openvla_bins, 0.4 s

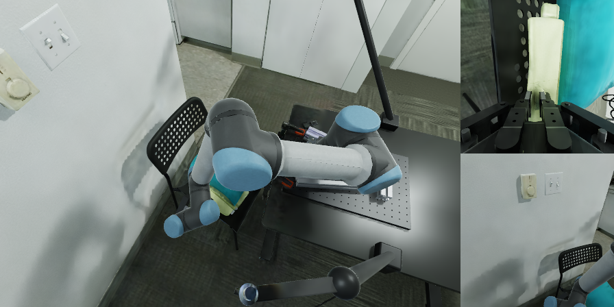R -82 236 1111, 40 -7 91, 44 -86 -26, 9. Camera 849, 0 -53 -85

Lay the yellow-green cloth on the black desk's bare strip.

113 139 75 107 113 131 1
